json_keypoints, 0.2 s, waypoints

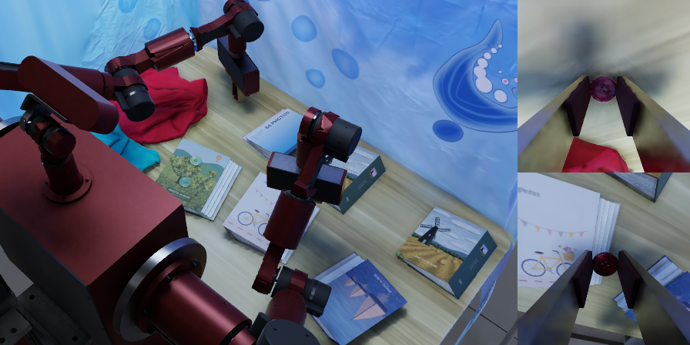R 441 -122 90, 2 0 -100, 38 -92 0, 26. L 664 273 12, 1 0 -100, -37 -93 0, 27. Camera -256 -593 1300, 46 40 -79, 65 -76 0
{"right": {"points": [438.5, -122.2, 210.1, 432.0, -100.4, 90.0, 449.7, -143.3, 90.2]}, "left": {"points": [663.0, 273.3, 132.1, 655.2, 251.3, 12.1, 672.6, 294.6, 12.1]}}

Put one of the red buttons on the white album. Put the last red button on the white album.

{"right": {"points": [402.7, -74.8, 202.3, 398.3, -56.1, 82.3, 409.6, -93.3, 82.4]}, "left": {"points": [662.1, 272.6, 134.5, 656.0, 254.4, 14.5, 670.3, 290.1, 14.5]}}
